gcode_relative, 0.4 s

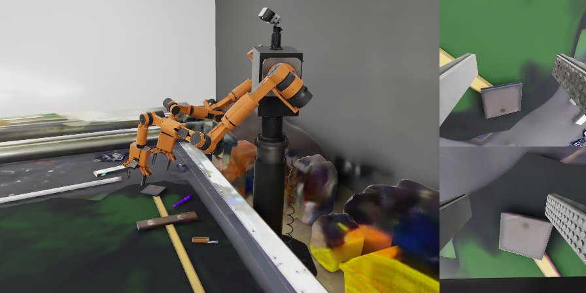R 552 -116 109, 29 -5 -96, -92 26 -29, 71. L 633 121 139, 21 -17 -96, 89 -37 27, 72. Base. Camera 286 1746 899, -2 -94 -34, -100 2 0

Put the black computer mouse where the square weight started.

T1 G91 G1 X1.0 Y-1.0 Z1.7 A-0.3 B0.0 C0.3 S72.2
T2 G91 G1 X0.8 Y1.0 Z2.4 A-0.1 B-0.1 C-0.1 S72.6
